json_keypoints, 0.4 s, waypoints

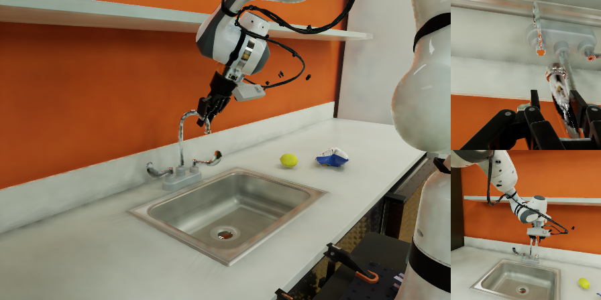R 702 -233 314, 50 8 -86, -15 99 0, 38. Camera -19 498 526, 63 -72 -29, -75 -66 0
{"arm": {"points": [642.5, -243.0, 417.9, 706.6, -261.7, 314.1, 697.6, -204.8, 314.3]}}

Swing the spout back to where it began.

{"arm": {"points": [641.2, -244.4, 417.7, 705.4, -263.5, 314.1, 696.6, -207.1, 313.9]}}
